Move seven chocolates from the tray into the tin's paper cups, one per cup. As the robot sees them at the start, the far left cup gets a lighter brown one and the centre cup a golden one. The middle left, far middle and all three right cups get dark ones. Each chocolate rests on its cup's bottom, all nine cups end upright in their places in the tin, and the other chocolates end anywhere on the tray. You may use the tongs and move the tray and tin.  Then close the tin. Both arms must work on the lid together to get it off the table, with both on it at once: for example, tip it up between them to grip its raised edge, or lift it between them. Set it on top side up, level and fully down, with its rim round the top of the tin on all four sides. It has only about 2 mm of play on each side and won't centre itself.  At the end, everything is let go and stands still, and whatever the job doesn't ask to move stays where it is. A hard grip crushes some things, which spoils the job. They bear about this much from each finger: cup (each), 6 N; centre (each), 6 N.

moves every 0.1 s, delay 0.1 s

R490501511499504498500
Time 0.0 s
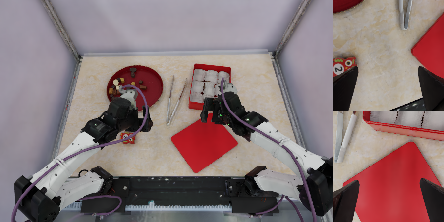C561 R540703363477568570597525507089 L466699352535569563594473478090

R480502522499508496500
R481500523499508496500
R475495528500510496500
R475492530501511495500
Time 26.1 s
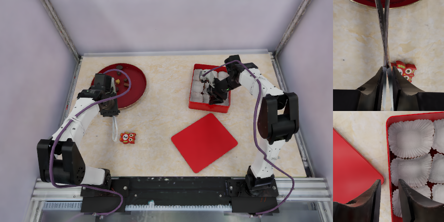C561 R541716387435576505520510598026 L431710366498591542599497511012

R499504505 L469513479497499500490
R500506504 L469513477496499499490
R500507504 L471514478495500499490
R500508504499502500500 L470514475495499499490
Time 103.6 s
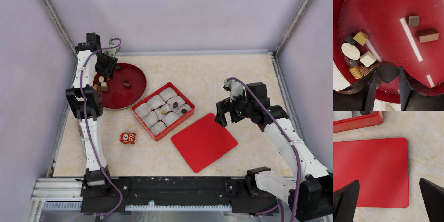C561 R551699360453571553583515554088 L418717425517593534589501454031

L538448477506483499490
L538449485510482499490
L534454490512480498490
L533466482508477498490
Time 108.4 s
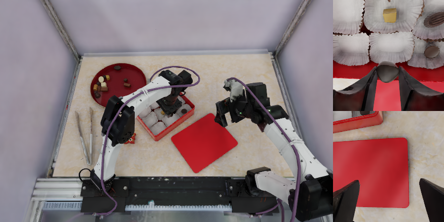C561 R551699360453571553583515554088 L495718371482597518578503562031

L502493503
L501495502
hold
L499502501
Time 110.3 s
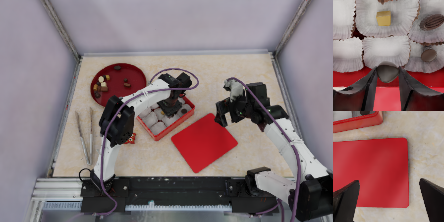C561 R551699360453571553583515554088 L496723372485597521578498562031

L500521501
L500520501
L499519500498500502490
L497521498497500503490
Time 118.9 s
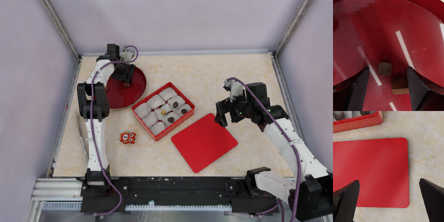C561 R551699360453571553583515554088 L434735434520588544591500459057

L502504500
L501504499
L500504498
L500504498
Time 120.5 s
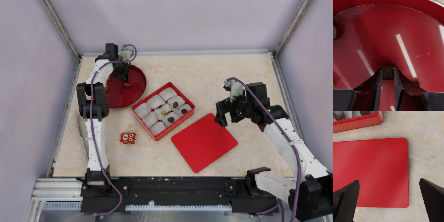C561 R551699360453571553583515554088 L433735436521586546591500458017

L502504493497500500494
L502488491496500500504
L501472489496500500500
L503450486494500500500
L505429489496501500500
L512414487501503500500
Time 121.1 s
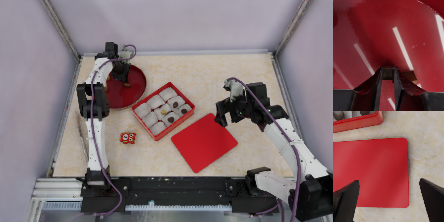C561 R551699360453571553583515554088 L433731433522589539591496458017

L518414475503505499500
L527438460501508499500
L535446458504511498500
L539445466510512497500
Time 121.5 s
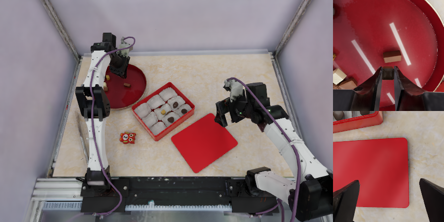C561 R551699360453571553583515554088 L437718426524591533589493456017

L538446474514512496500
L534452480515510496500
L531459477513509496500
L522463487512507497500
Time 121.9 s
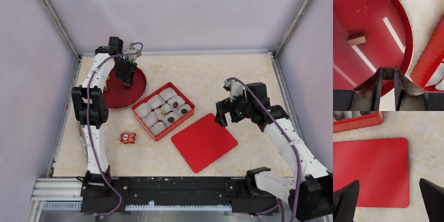C561 R551699360453571553583515554088 L447714412530591528584489447017

L523464485512507497500
L525465483511507497500
L528467473509508497500
L524464482510506497500
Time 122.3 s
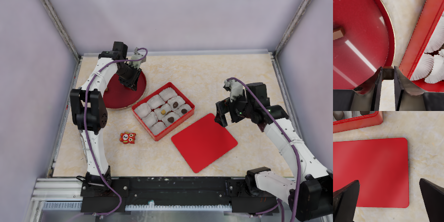C561 R551699360453571553583515554088 L453714404533591524581486442017

L525464481511506496500
L524466479510505496500
L527470471508505496500
L524469480508504496500
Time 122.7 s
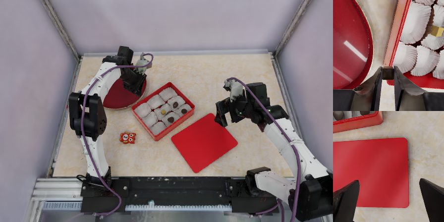C561 R551699360453571553583515554088 L459712395535591521576485437017

L526469480508504495500
L525471478507503495500
L527473468505503495500
L523472476506502495500
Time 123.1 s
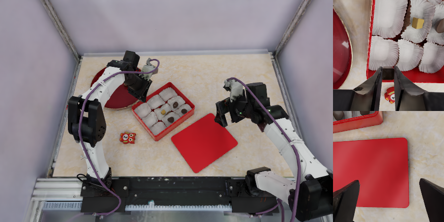C561 R551699360453571553583515554088 L466712386537591517572482433017

L525471476506503494500
L524473475506503494500
L527476468505505495500
L523476475506504495500
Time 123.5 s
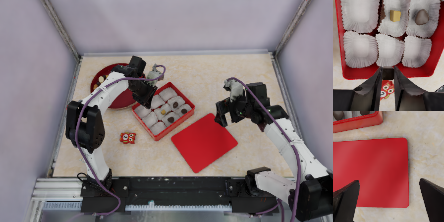C561 R551699360453571553583515554088 L472710376539591512569479431017

L525477476506504494500
L523480476505503494500
L524483473505503494500
L523482476505503494500
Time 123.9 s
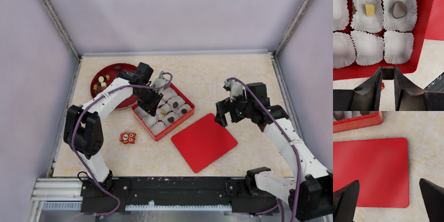C561 R551699360453571553583515554088 L478711367541591507564477427017

L517487485506502495500
L510491495506500496500
L505496500506500497500
L505496501507500498500
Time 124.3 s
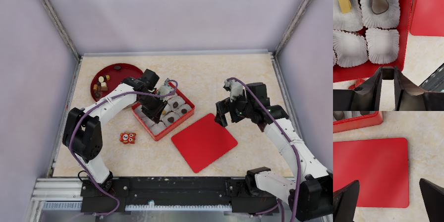C561 R551699360453571553583515554088 L481713360541591503562475425017

L506495502507500498500
L506494502507500498500
L505494504507500499500
L504495504507499499500
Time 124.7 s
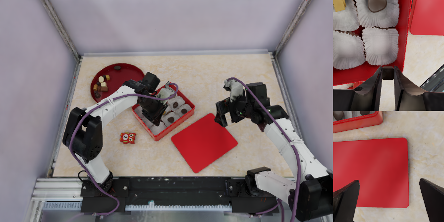C561 R551699360453571553583515554088 L482715358541591502561474425017

L504496504507499499500
L503496504507499500500
L503493506507499499500
L503490508507499499500
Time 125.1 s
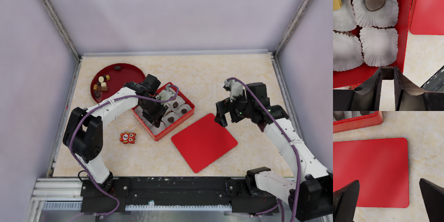C561 R551699360453571553583515554088 L482717357540592501560474425017

L503490508507499499500
L503490507507499499500
L503490507507499499500
L502490506506499499500
L502490505505499499500
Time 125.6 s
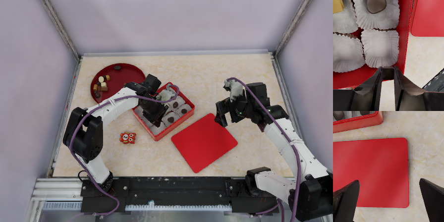C561 R551699360453571553583515554088 L482717358540592503561476424017

L501491504504499499500
L501493502503499499500
L501495501
hold
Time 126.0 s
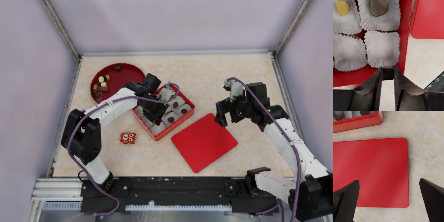C561 R551699360453571553583515554088 L482715359541591507561479424017

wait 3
L501513501
L502524503501500499500
L502524503
L501528502
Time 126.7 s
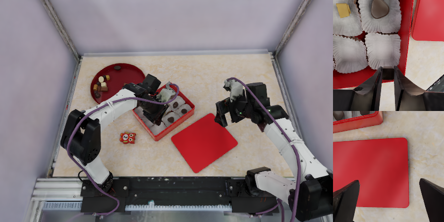C561 R551699360453571553583515554088 L482717359541591508561479424017

L503525504
L502528504
L501528502
L501522502
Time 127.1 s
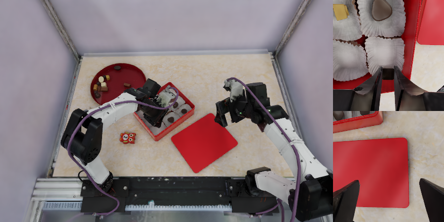C561 R551699360453571553583515554088 L483723360542590510561480423017

L501519501
L500517501498500501500
L499519499497500501500
L499520497497500502500
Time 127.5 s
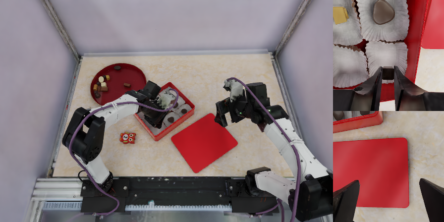C561 R551699360453571553583515554088 L483725360542590510561480423017

L498521496497500502500
L498520496497500502500
L499517498497500502500
L499514498497500502500
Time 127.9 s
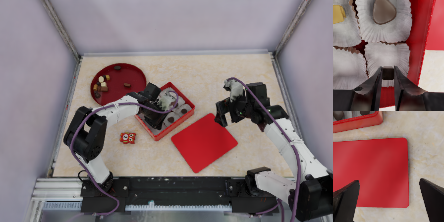C561 R551699360453571553583515554088 L483728360542590510561480424017

L499512498
L499511498
L499510498
L499510498
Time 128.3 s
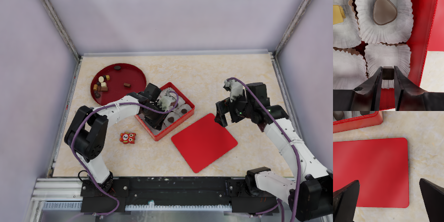C561 R551699360453571553583515554088 L483729360542590509561479424017

L499509498
L499506498
L499502499
hold
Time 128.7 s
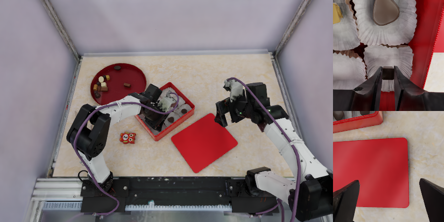C561 R551699360453571553583515554088 L483732359540591507562479424017

hold
hold
L500500500500501500514
L500500500500500499507
L500500500500500499505
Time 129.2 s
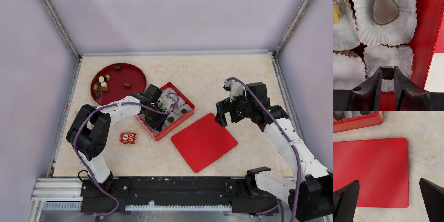C561 R551699360453571553583515554088 L483732359540591507562479424022

hold
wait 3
L500483500
L499467498501501499500
L495447501502499499500
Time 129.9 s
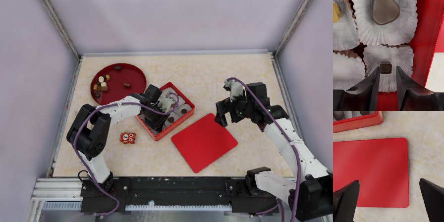C561 R551699360453571553583515554088 L482732359540591506562478424024

L493427508503498499500
L485436521504496501500
L474456528501493505500
L465481527498493508500
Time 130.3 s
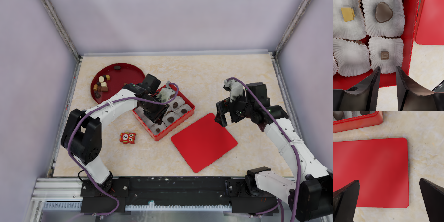C561 R551699360453571553583515554088 L482715363542590511563480425024

L461496527497492510500
L463503530498492510500
L464503534500491509500
L465500539502491507507
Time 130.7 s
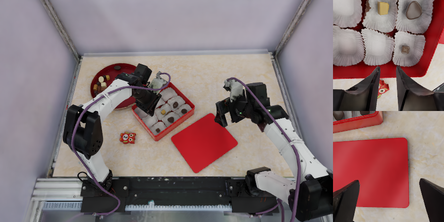C561 R551699360453571553583515554088 L473714372535593513571483432024

L466498541503491506507
L466497541504491506506
L467497541503490506515
L467497541503490506514
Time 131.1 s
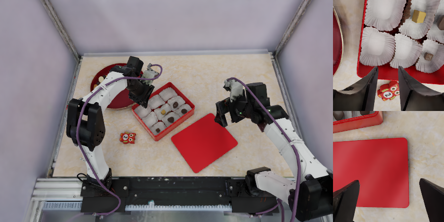C561 R551699360453571553583515554088 L464714384530594519579487440032

L466497541503489506510
L465498541502488506515
L465498540502487505514
L466498540502487505510
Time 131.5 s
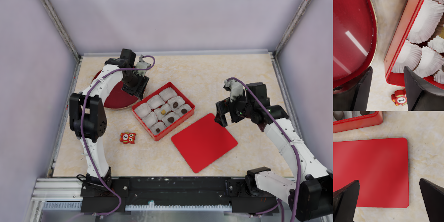C561 R551699360453571553583515554088 L455715396524594525585492448052

L466498538501486505514
L466497538501485505514
L465498538501484504511
L466504536501485504505
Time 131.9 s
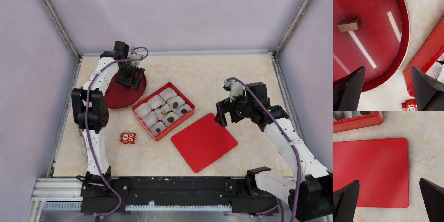C561 R551699360453571553583515554088 L447715409519593530591495458071

L467510535502486504500
L469514534502487505500
L476523527502490504500
L482527522503492503500
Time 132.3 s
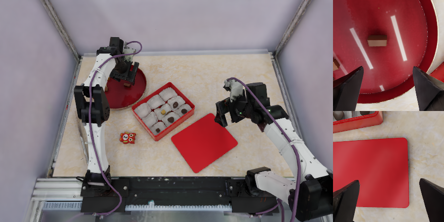C561 R551699360453571553583515554088 L439719420513593534595498469074

L486528516504494502500
L489526514504495502500
L492524511503497501500
L494520509503498501500
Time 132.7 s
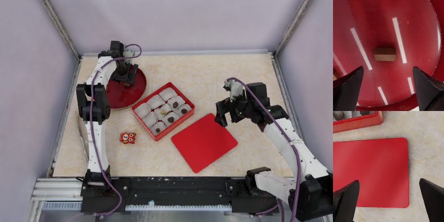C561 R551699360453571553583515554088 L437727423511593535596499472074

L495518505
L496515504501499500500
L497512504
L498509504502500500500
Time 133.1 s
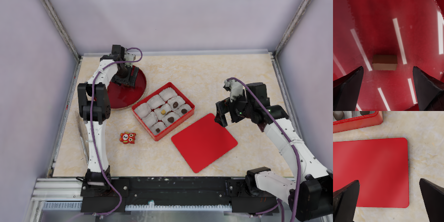C561 R551699360453571553583515554088 L437732423511593536596500472074

L499511502
L500513500500501499500
L500507502
L500504504
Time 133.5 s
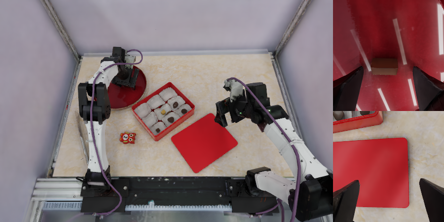C561 R551699360453571553583515554088 L437735423511593536596499472074

L499504502
L499505501
L499505500
L499504500
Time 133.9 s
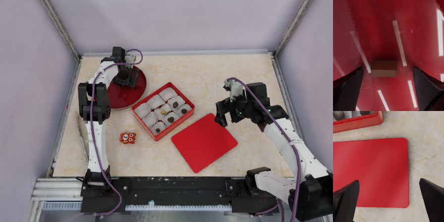C561 R551699360453571553583515554088 L438735424512592537596499472074

L499504500
L499504500
L499504500
L499504500
L499504499
L499504499
L499504499
L499504499
L497504497499500500483
